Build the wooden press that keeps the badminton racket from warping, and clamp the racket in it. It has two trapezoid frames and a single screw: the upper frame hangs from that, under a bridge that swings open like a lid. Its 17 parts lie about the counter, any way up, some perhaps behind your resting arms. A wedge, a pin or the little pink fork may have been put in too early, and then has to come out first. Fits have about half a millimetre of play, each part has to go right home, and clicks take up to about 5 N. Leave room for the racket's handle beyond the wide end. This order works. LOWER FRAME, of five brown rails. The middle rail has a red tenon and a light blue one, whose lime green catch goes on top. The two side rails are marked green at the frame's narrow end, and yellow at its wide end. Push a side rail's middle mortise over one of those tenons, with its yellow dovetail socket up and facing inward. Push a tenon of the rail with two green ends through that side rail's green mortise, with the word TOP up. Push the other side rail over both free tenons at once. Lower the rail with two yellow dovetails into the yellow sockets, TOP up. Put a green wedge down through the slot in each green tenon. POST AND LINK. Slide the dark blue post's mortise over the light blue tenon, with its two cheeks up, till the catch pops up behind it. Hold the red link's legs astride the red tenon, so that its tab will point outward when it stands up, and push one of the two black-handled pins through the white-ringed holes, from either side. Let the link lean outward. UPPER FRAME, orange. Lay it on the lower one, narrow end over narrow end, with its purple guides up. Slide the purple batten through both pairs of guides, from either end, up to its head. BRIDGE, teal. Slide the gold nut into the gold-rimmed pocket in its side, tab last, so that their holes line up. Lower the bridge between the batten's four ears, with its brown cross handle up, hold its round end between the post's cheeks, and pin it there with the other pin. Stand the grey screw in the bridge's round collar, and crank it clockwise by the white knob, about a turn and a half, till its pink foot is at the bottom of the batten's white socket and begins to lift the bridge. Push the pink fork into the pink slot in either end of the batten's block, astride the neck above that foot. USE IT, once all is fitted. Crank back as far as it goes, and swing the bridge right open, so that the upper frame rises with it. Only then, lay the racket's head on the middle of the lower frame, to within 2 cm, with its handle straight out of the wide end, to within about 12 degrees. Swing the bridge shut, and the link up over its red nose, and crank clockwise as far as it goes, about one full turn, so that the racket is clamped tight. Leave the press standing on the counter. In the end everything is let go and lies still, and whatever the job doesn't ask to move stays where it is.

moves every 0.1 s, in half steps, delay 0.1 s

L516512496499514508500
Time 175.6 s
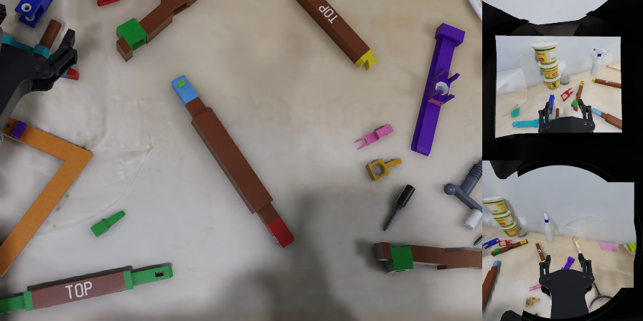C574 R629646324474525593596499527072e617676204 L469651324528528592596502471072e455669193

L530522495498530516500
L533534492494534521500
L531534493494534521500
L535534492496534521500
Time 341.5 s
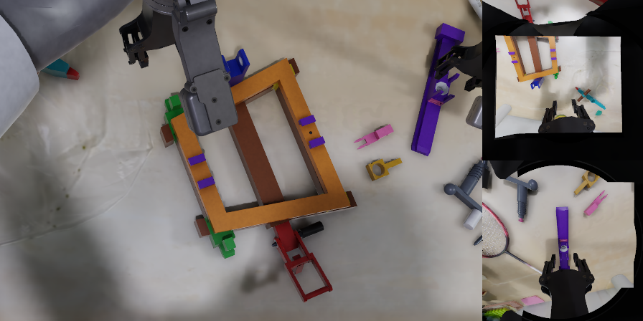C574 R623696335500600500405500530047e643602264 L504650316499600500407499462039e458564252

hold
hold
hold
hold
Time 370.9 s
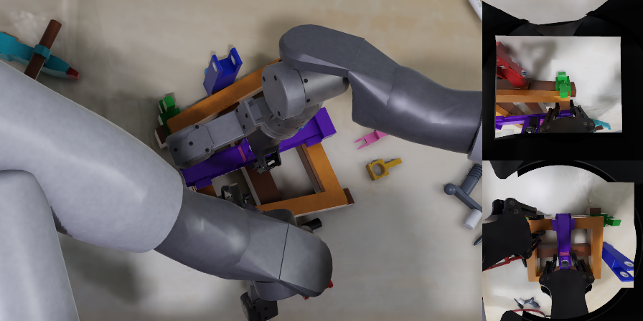C574 R538697301497600497459501591039e608599276 L525702282486594532408500461026e474590273

hold
L498500500500498500515
L498500500500500500515
L498502500500500500512
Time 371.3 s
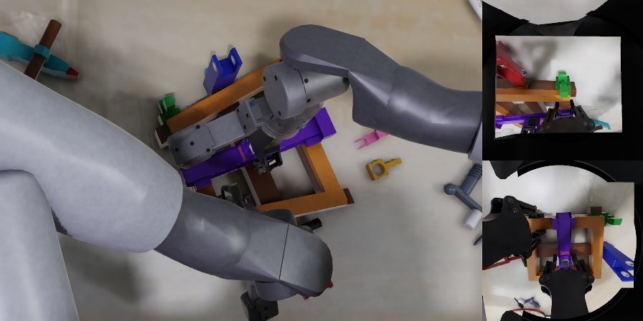C574 R538697301497600497459502591039e608599276 L525702282486594532408500461033e474590273

hold
hold
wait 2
R500472500
R502444500
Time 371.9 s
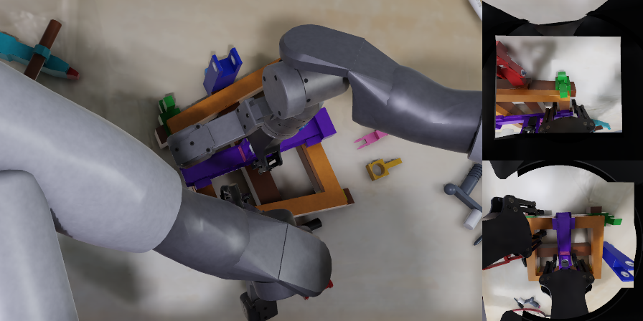C574 R538696301497600497459502591039e608598276 L525702282486594532408500461039e473590273

R518430514 L502472496
R535436524 L505444491
R552460535 L496434502500496498500
R560484538 L483440514500492498500
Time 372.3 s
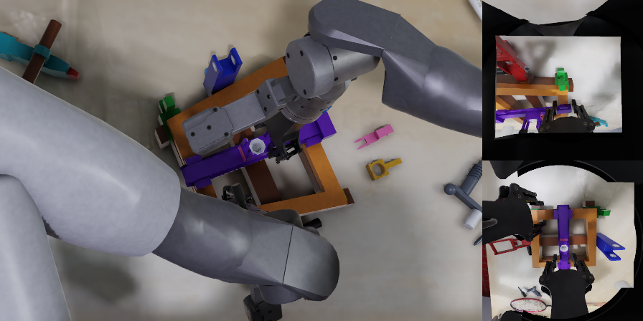C574 R543685304497600497459502591039e613591274 L525696281486594531408500460039e471586271

R562496536 L476446521500492498500
R558496536 L467458530500488496500
R558496536 L454468541500484496500
R562498536 L445472546498482496500e448478461
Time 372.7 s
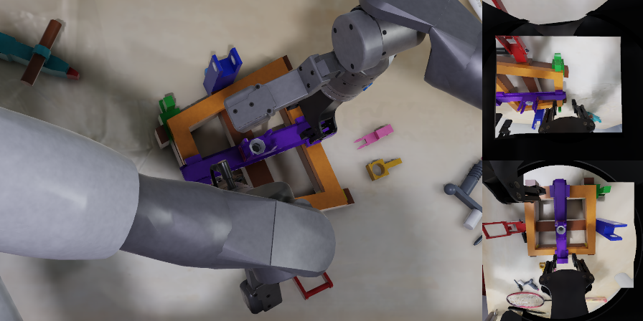C574 R555684311497600497459502591039e619589273 L519687285486595529411501454039e462581265

R539498522 L465482530498488498500e473480475
R539498524e511482493 L463488534500486498500
R549498529e513480491 L452492539498484496500
R565496541 L441488551498480496500
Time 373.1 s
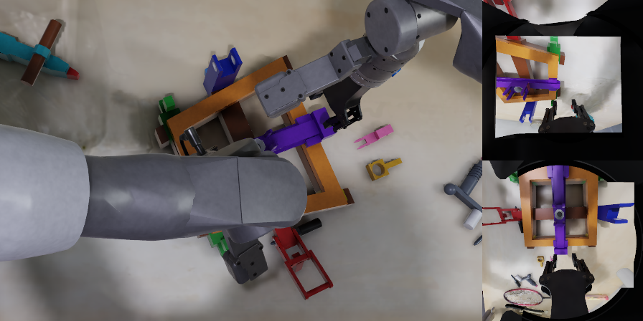C574 R564684315497600496458502591039e623588271 L510684292485595526416502445039e455578260

R539498524 L465492532500488498500
R537500522 L465494532500486498500
R547500529 L452498539498484496500
R564500537 L439496549498480496500
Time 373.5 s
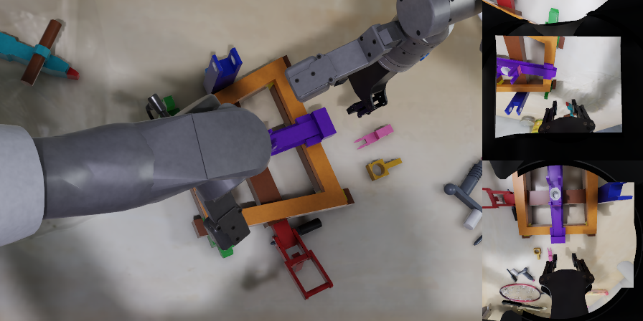C574 R573683321497600497458502591039e626587270 L502683299485596523422503437039e449579256

R541500522e506490495 L461498530498486498500
R515500506e498486496 L463498530498486498500
L454500539496484498500
L441500549498480498500e479524492
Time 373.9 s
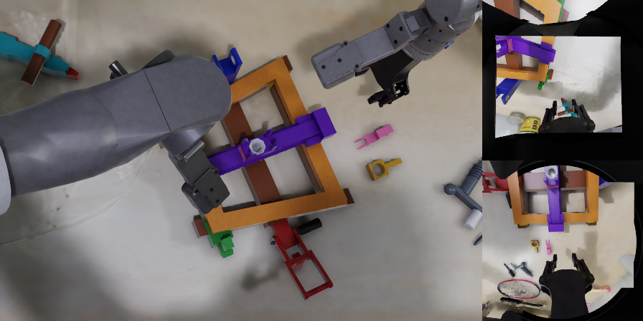C574 R579684325497600497459502591039e627586270 L493683306484597520430503429039e445581253

L461500530498486498500e483520494
L465500528498486496500
L454498539498484496500
L441498549498480498500
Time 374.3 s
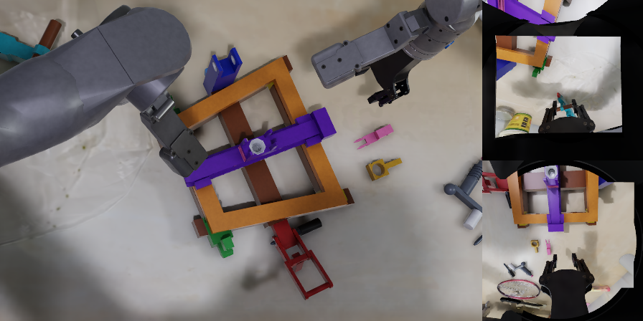C574 R579683325497600497459502591039e627586270 L484683314484597516438503422039e443584252

Re494490499 L463500530498488500500
Re494490499 L463506530498488498500
L454510537496484498500
L443510546498480498500
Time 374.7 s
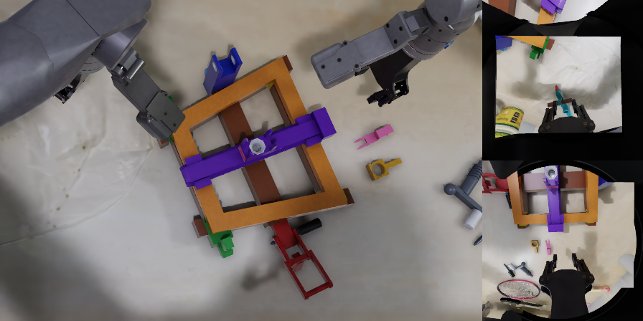C574 R579683325497600497459501591039e627585270 L475683321484598513446502416039e442586253

L446520544498482498500
L448530542498482498500
L454532539498484498500
L473518525498490500500
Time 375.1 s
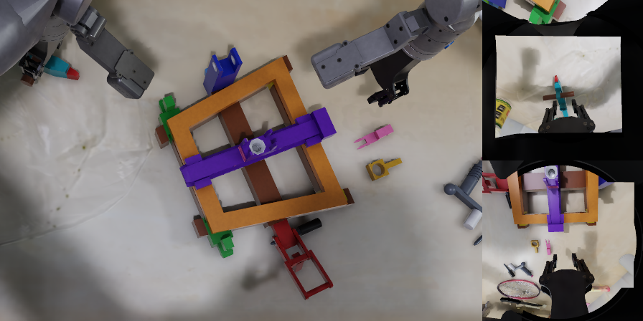C574 R579683325497600497459502591039e627585270 L464688329483598509458501409039e444590256

L480516520498494500500
L482520520498494498500e505526512
L478522518500492500500e505526510
L485518514500494500500
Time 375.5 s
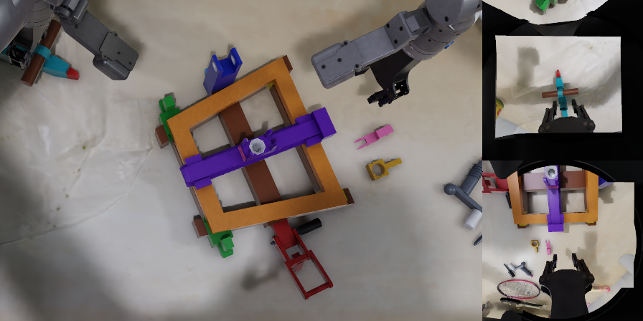C574 R579683325497600497459502591039e627585270 L459692334483598507463500407039e446594259

L489512513500496500500
L491510511
L493508509500498498500
L495506509500496498500
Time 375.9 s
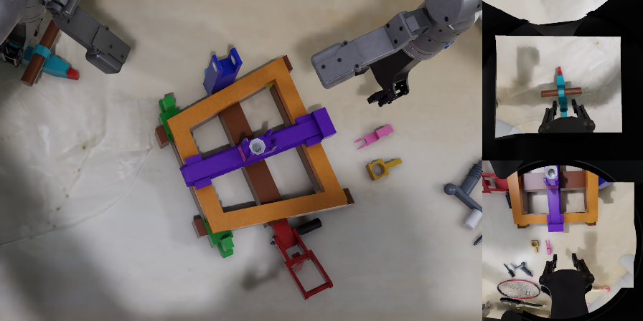C574 R579683325497600497459502591039e627585270 L457695336483598507465500406039e447596261

L495506509
L495506509
L497506508500498500500
L501502506
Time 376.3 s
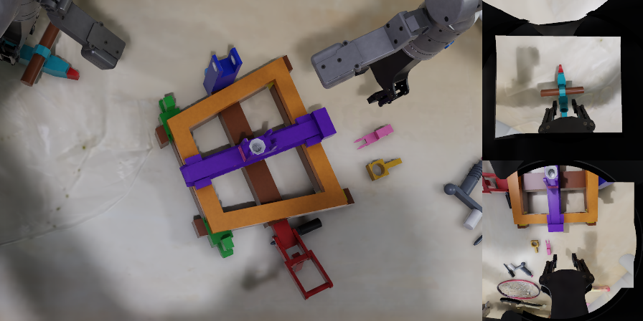C574 R579683325497600497459502591039e627585270 L455696337483598506467500406039e448597261

hold
hold
hold
L500518502
L498536502
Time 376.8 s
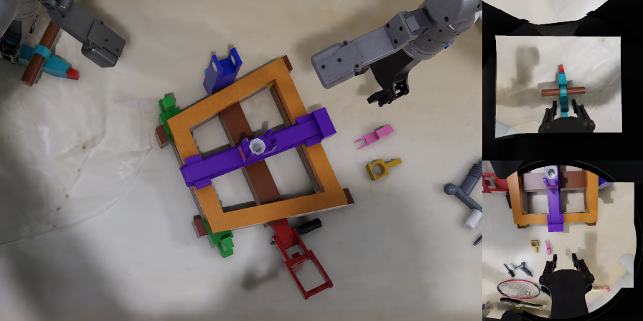C574 R579683325497600497459502591039e627585270 L455697338483598506468500405039e448598262

L498540498
L500524498
L498518500
L498520500
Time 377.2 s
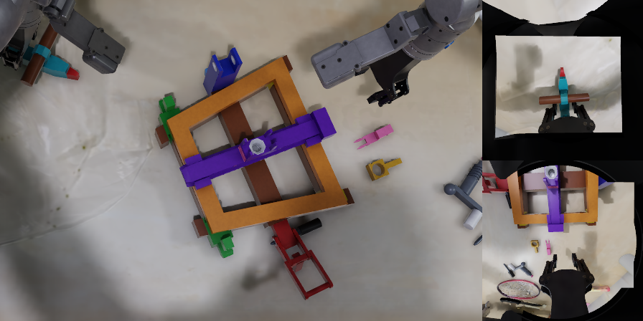C574 R579683325497600497459502591039e627585270 L455703338483598506468500405039e449601263

L498520500
L498518500
L498516500
L500516498
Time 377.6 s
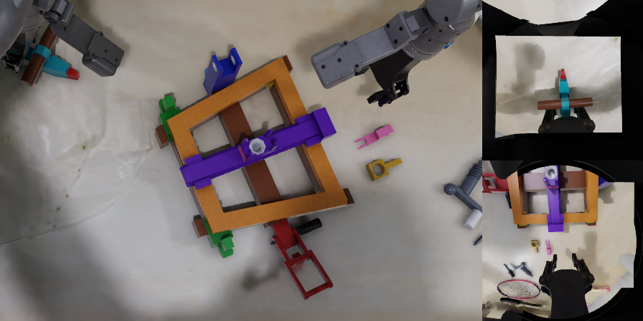C574 R579683325497600497459502591039e627585270 L454706338483598506468500405040e450603264

L500516500
L500512500
L500506500498502500471
L500502500498502500471
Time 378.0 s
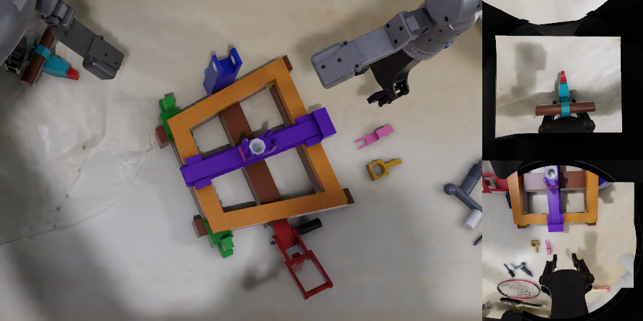C574 R579683325497600497459502591039e627585270 L454709338483598506468500405035e451604264

L500500498500500500480e496508496
L500500498500500500489e494508497
L500502498500500498489
L500500500500500500489
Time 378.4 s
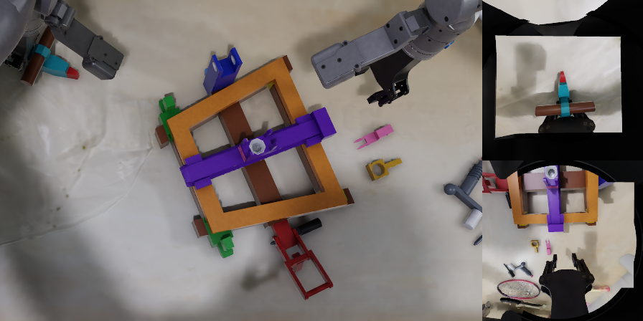C574 R579683325497600497459502591039e627585270 L454709338483598506468500405022e450605264

hold
hold
hold
hold
hold
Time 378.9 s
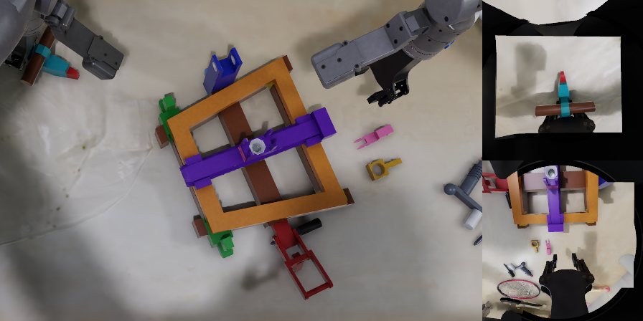C574 R579683325497600497459502591039e627585269 L454709338483598506468500405022e450605264

R518514482500500504500 L500476500
R538526462499502506500 L500450500
R553532450495502507500 L501432506
R535520466496500504500 L501450506
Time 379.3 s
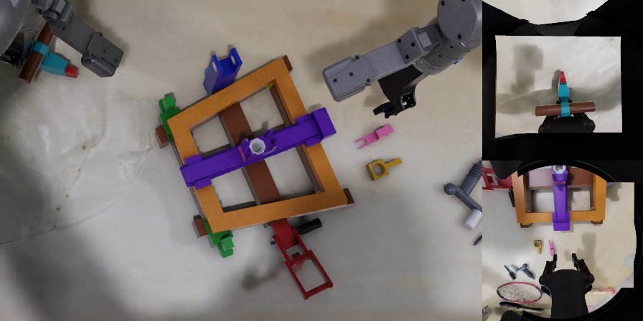C574 R584687320494600497460501592039e633585267 L454703337483598505468499405022e449603263

R535522466499502506492 L500478504
R540526460499502508492e561522469 L500494502
R549532452497502506494e567528465 L498496502
R528522465497502506500 L498496502
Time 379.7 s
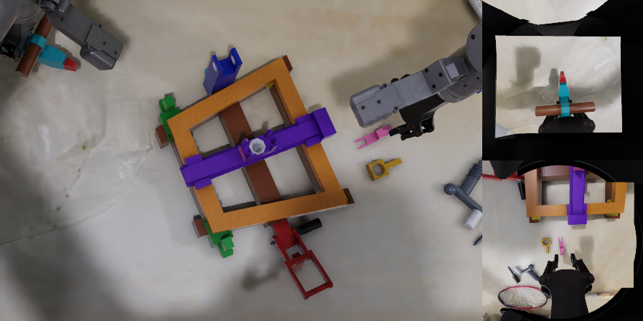C574 R592692313490599496460500592033e643587262 L454699337483598506468500405022e448601262

R523518471496500504495 L498496502
R525516473498500504495 L498496502
R527518473
R522514478498500502500e528522481
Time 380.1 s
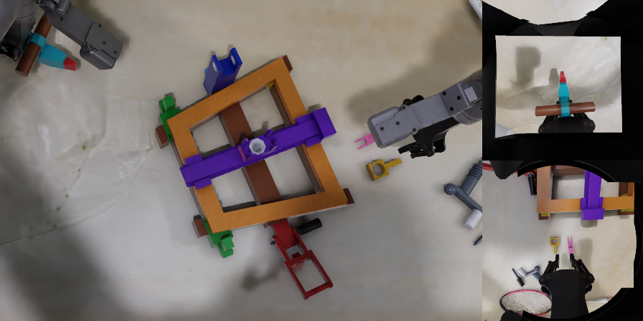C574 R597695307487599494461500592028e650590258 L454699338483598506468500405022e448600262

R514510484e524522483
R510510485496502504500
R509508487
R511506489
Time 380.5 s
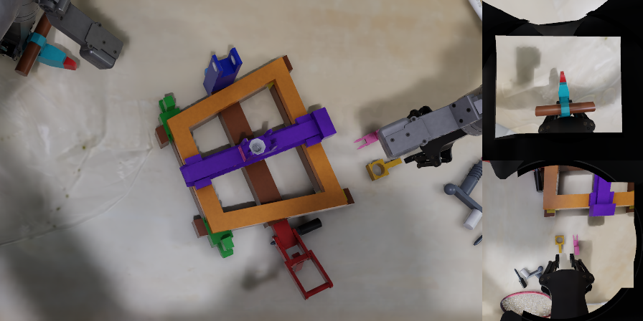C574 R600697305485599494461500592028e654593255 L454699338483598506468500405022e448600262

R509506489
R509508491
R509506491
R505504493
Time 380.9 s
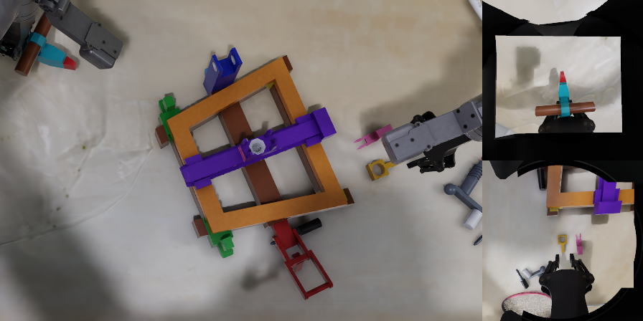C574 R601698303485599493461500592028e656593253 L454699338483598506468500405022e448600262

R504502498e507510493
Re506510495
hold
hold
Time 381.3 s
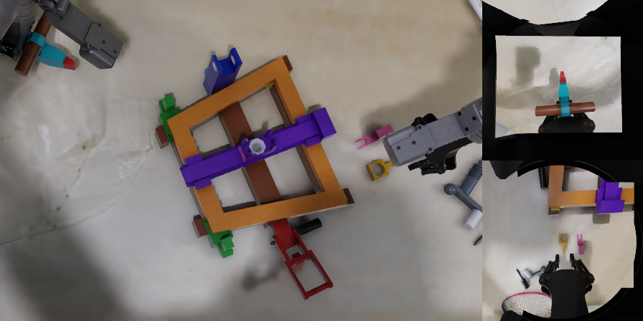C574 R602698302484599493461500592028e656595253 L454699338483598506468500405022e448600262

hold
R500520498500502502500
R498536498
R498540496
R498526496
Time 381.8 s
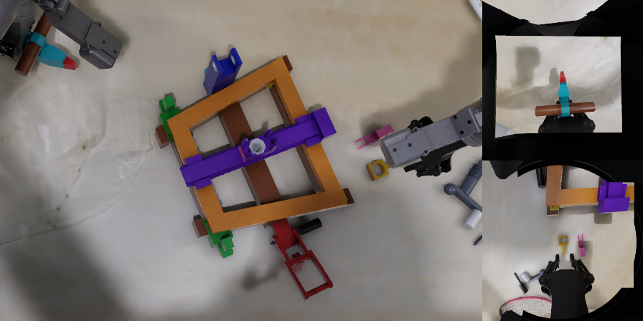C574 R601702302483598494462500592028e656596253 L454699338483598506468500405022e448600262

R498520498
R498520500
R498520498
R500518498
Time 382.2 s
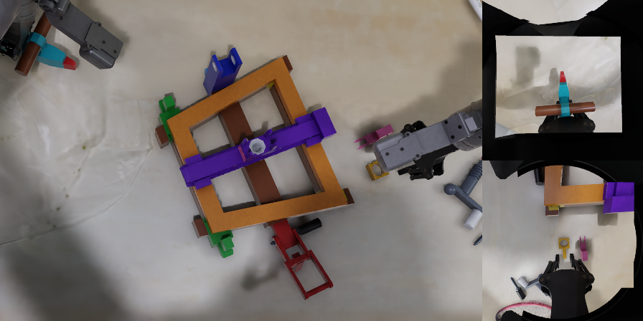C574 R601707302483598493462500592028e655598254 L454699338483598506468500405022e448600262

R498516500
R498514500
R498514500
R500514500e500516500
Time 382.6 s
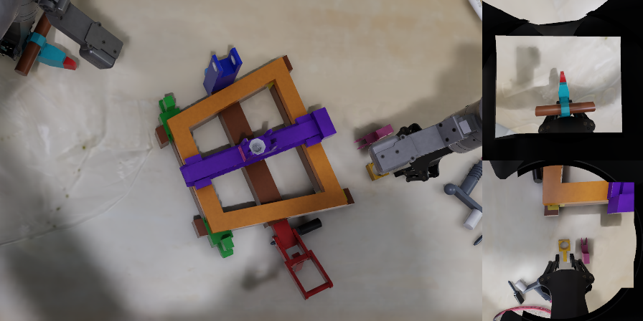C574 R601709302483598493462500592028e655600255 L454699338483598506468500405022e448600262

R500510498500500500472e502514500
R498504498498500500472
R498500500500500500484
R498500500500500500492
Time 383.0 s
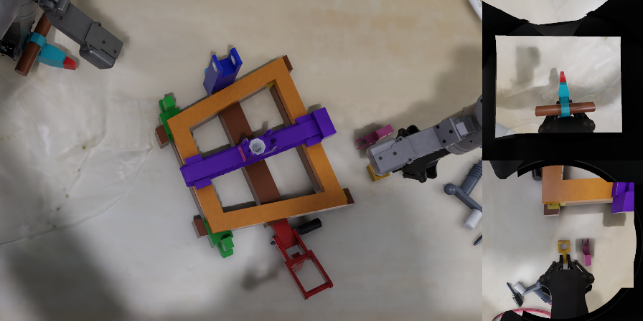C574 R601711302484598493462500592009e655601255 L454699338483598506468500405022e448600262

R498500500500500500492
R498500502500500500492
R498500502
R500500500
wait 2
R498470500502498502492 L527490491507508491490
R496440500506494501492 L552482480512516481490
